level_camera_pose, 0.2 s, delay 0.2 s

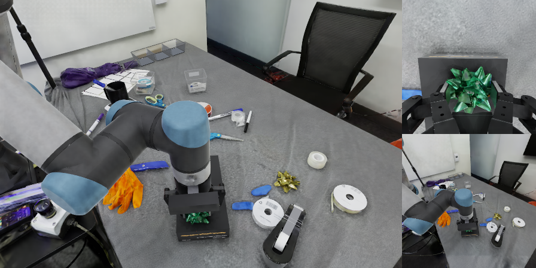R -38 517 294, -1 100 1, -100 0 -7, 52. Camera 601, -3 67 74, 100 5 0
R491629323499600501400500493052

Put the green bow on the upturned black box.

R491629324500600501400500493041
